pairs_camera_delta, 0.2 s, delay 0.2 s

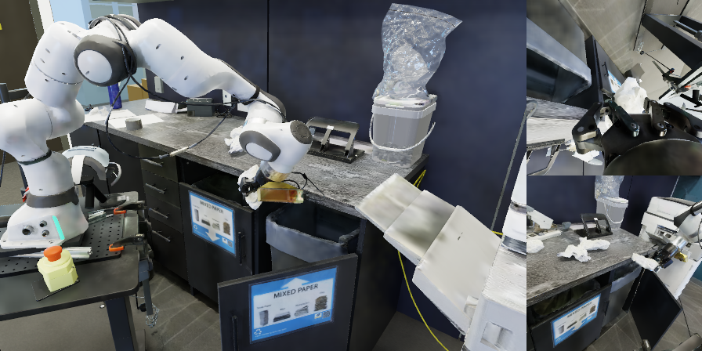R -31 68 1136, -37 51 78, -92 -6 -39, 57. Camera 493, 0 -92 -39

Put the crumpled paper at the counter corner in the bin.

position x=-13 y=+75 z=+20 rotation rx=+4.5 ry=+7.9 rz=+10.2 grip=-40
